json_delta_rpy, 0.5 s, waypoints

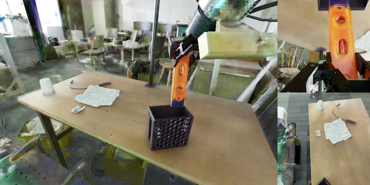R 479 -287 299, 49 40 -77, -63 78 0, 44. Camera 65 -371 401, 78 43 -45, 50 -87 2

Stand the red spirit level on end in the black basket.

{"arm": {"position": {"x": 2.6, "y": -17.4, "z": 0.4}, "rotation": {"roll": 0.8, "pitch": -1.5, "yaw": 1.9}, "grip": 0.04}}
